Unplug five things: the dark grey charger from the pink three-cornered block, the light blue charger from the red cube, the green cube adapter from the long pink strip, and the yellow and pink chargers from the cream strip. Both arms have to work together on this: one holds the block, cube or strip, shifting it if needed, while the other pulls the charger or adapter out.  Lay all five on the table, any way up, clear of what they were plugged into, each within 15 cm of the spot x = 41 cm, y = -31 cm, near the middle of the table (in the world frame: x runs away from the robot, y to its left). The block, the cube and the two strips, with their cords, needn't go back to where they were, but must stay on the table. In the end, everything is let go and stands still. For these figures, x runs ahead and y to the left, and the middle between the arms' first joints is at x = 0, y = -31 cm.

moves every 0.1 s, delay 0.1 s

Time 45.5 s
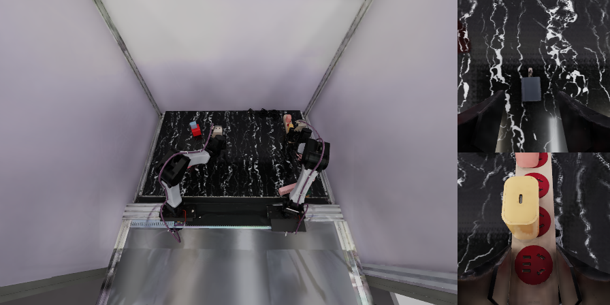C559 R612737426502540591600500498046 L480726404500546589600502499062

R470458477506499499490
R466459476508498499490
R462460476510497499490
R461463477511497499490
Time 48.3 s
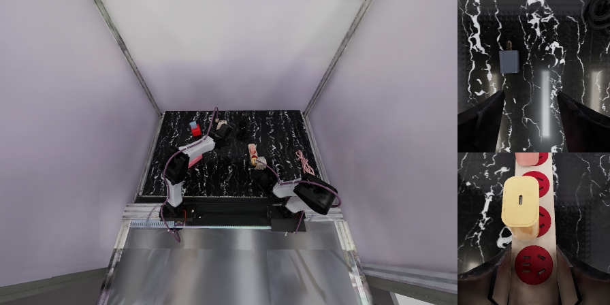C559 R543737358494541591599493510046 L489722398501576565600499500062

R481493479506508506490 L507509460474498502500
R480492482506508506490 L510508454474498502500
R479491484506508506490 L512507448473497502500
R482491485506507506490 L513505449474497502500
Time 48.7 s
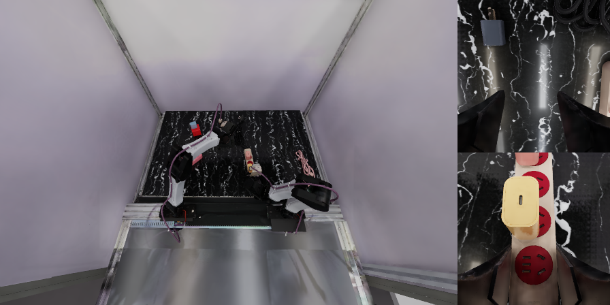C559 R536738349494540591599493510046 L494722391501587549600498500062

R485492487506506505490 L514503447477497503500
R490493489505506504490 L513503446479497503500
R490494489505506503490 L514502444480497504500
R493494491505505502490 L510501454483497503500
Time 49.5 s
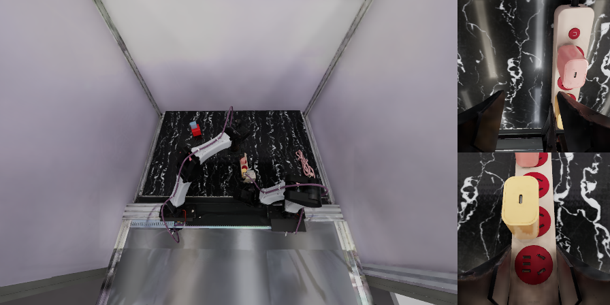C559 R527739342495538593600497506046 L508720368502597525600498501062

R498497493503502500490 L511502457489497504500
R499498494503502499490 L511503457489496504500
R500499495503501499490 L512504458489496504500
R501499496503501498490 L510512461489496504500
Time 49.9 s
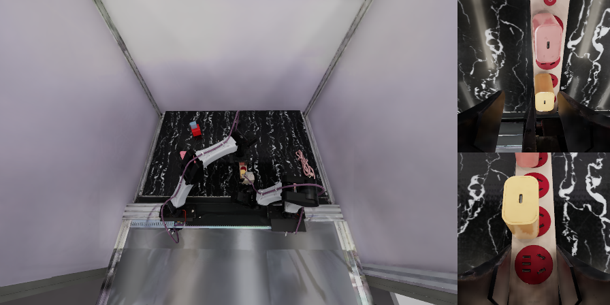C559 R525739340496537593600499504046 L515720358502598519600497500062

R502499497 L508517464490497505500
R502499497 L503520471491496505500
R503499497 L497522479493496505500
R503499497 L492523486494496505500
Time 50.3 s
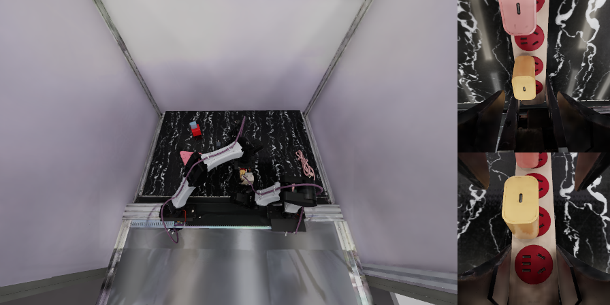C559 R524739340497536593600499503047 L521723349503599513600497500063

R503499498 L489523491495497505500
R503499498 L491519493496498504500
R503499499 L492517494497498503500
R503499500 L492517494497498503500
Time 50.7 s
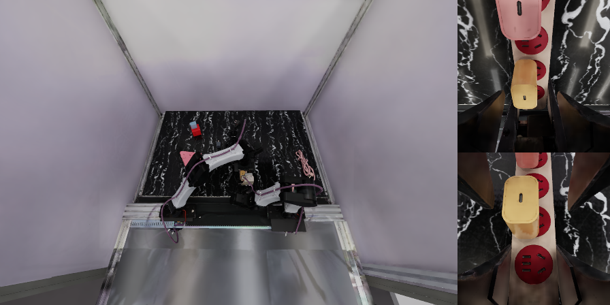C559 R524739339497535593600499504046 L521727347501599512600499502063

R503499501 L491517494497498504500
R502499501 L492515494497498504500
R502499501 L492513494497498504500
R502499501 L490513493497498504500
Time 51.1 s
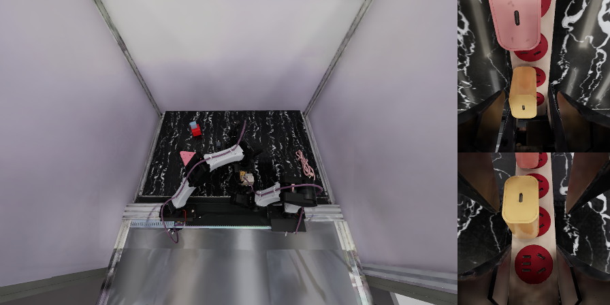C559 R524739339497535594600499504046 L521730348502599512600498502063

R502499501 L489512493496498505500
R502499501 L489510492496498505500
R502499501 L490507493497499504500
R502499501 L490507493497499504500
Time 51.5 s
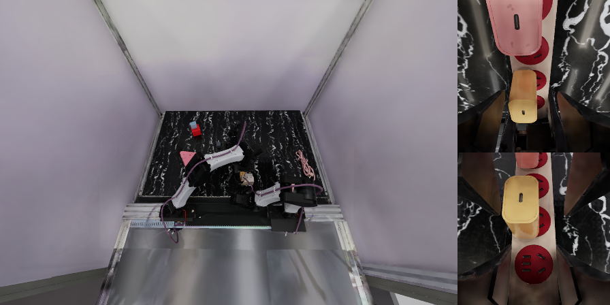C559 R524739339497535594600498504046 L521731347502599512600498502063

R502499501 L490507493497499504500
R502499501 L493504495497499503500
L496501497
L497501498
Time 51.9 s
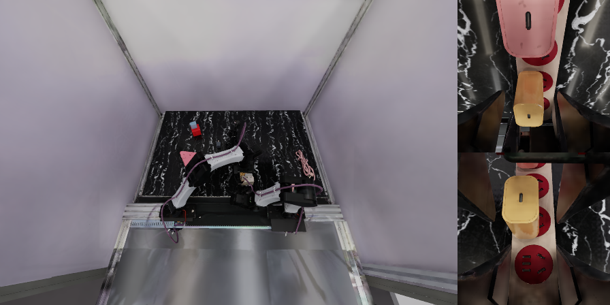C559 R525739339497535594600498504046 L520733346500599510600500503063

L497500499
L498500499
L498500500
hold
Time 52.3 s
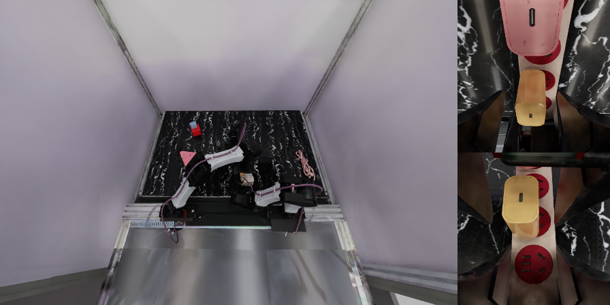C559 R525739339497535594600497504046 L519733346499600509600501503063

hold
L501498501
L501498502
L501498502
L501498502
L501498502
L501499502
L501498501
L501499501
L501498501
L501498501
L501499502
R501506497497498500490 L503499501501500499460
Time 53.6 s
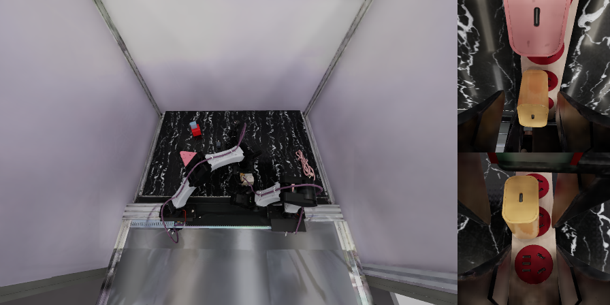C559 R525739339497535594600497504046 L519733345498600508600502503063

R502512494494497498490 L504499501501500499460
R504519491491496497490 L504499501501499499460
R506525488487495495490 L500500501501500501472
R505524488488495495490 L499500501501500501473
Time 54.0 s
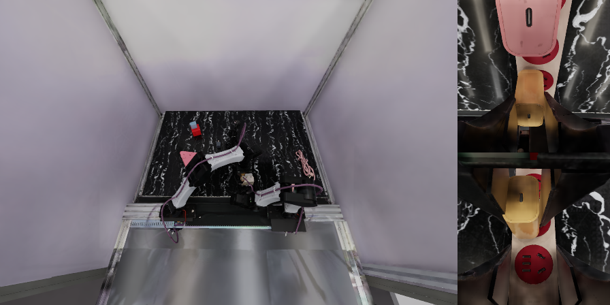C559 R525739339497535594600497504046 L520733346500600509600500504028

R505524488488495495490 L499499501501500501473
R505524488488495495490 L499494501
R505524488488495495490 L499488501
R505524488488495495490 L499481501
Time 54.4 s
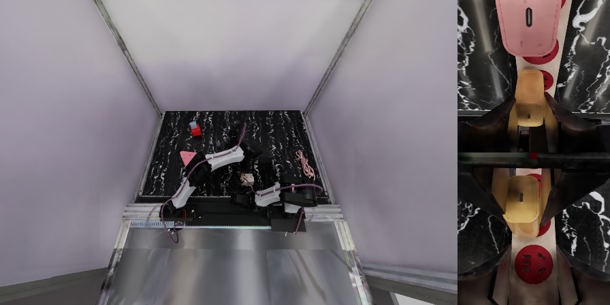C559 R525739339497535594600497504046 L520733346499600508600501504028

R505524488488495495490 L499474500
R505524488488495495490 L499467500
R505523488488495494490 L499462500
R505525487487494494490 L499461499
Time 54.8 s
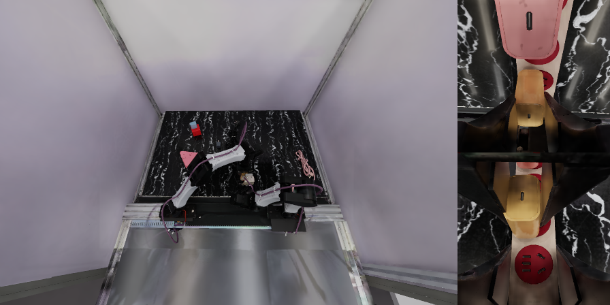C559 R525738340497532595600499503046 L520732346496600508600503504028

R505528486485494493490 L500460498
R504526487486494493490 L499464497501500497490
R504525488487494493490 L500468496500500496490
R503524489488495493490 L500470495500500496490
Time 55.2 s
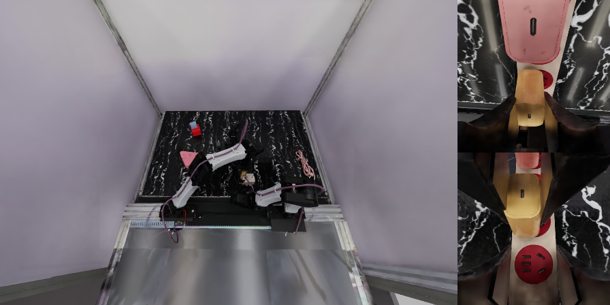C559 R524735340498529596600502501046 L520729347495599509600505504027

R503522490489495494490 L499471495500500496490
R502520491490496494490 L499472495500500496490
R501519492491496495490 L498473495500500497490
R500517493491496496490 L498475495500500497490
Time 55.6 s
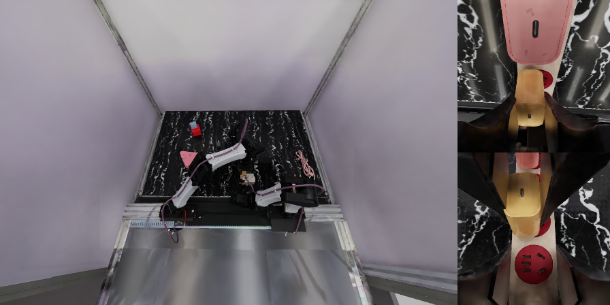C559 R525734341499526596600502500046 L520728348495599510600504504027

R499518493491496496490 L497477494
R499521492489495495490 L497481494
R500523491489495494490 L497483494
R500524491488494494490 L498485494
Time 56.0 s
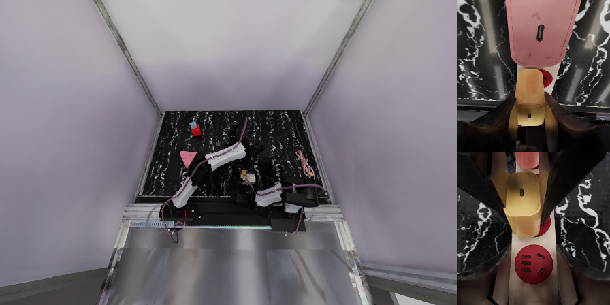C559 R524732342500523597600504499046 L520725348496599510600504504027

R501526490487494493490 L499488494
R502529489486493492490 L500491494
R503531488485493491490 L501494494
R504533488485493490490 L501496494
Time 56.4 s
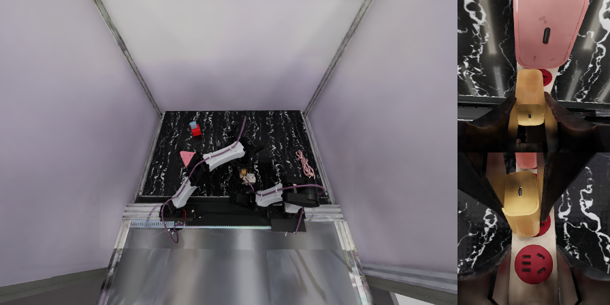C559 R523730342500520598600507498046 L519723348496599511600503504027

R505534488484493490490 L501498495
R502521492490496495490 L504514506
R494506497495498502490 L507541513502500506490
R493502498497499503490 L508552514501500509490
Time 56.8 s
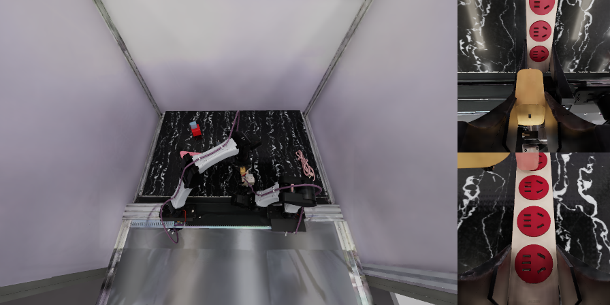C559 R526738339499532595600494503046 L518708343506599508600494504027

R493502498497499503490 L507550513501500508490
R493502498497499503490 L506541512501500507490
R493502498497499503490 L506529510502500504490
R493501498497499503490 L506516508
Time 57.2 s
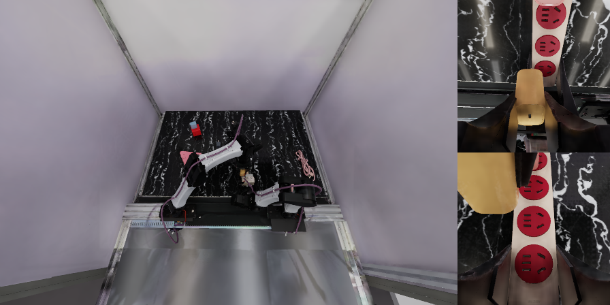C559 R526738339499532595600495503046 L518718345498600507600502504027

R493501498498499503490 L505506504
R494501498498499502490 L502501501
R495501498
R496501499
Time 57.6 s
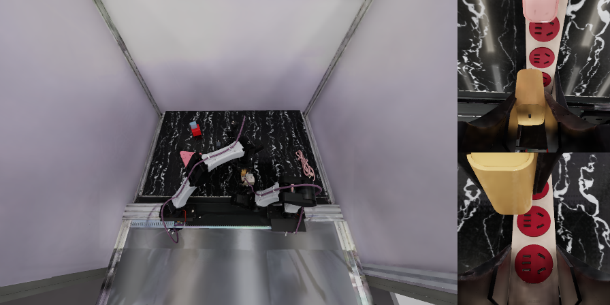C559 R526739340499533595600496503046 L520721347498599510600502504027

R497501499 L499500499
R497501499
R497500499
R497500499499499501530 L497491501501501499490
R498500499499499500530 L496482503503501498490
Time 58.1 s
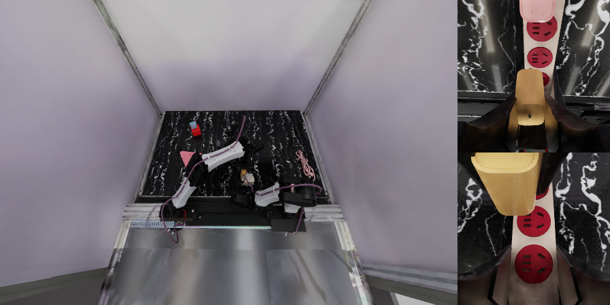C559 R525739339498534594600497503047 L520721347498599510600502504027

R500500499500499500528 L489477512509502496490
R503496502503501499500 L482472519515504495490
R505496503504501499500 L473473528522506494490
R505496503504502499500 L470472539528508492490
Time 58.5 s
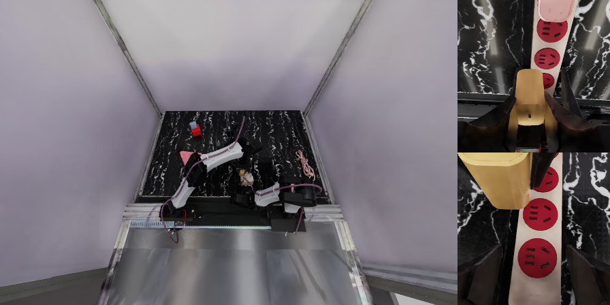C559 R524740338496538593600499505075 L516721347496599514600504503027

R505487506504502499500 L470479548532508491490
R505479509503502499500 L472486553533509491490
R505479509503502499500 L485489545527507492490
R505475518 L488491546527508493490
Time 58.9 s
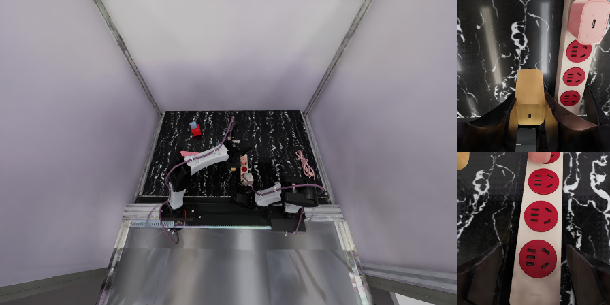C559 R524738339495537593600499506075 L504720355501594534600500496027

R505476526501502498500 L488491547529508492490
R503480524 L488490540525507493490
R499482524 L484487543527506493490
R495485523499499500500 L487484549531507492490
